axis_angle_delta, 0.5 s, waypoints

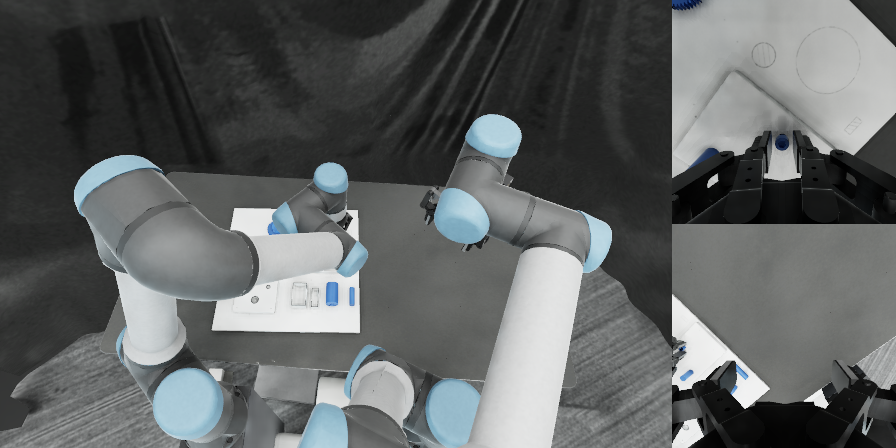R 332 -250 311, 1 1 -100, -66 -75 -1, 85. L 459 1 43, 0 0 -100, 65 -76 0, 21. Camera -114 -31 1032, 54 2 -84, 4 -100 0

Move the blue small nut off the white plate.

right position: 0.0 0.0 0.0
left position: 0.0 0.0 0.4; rotation: 0.00 0.00 1.00 0.5; gripper: 0.0
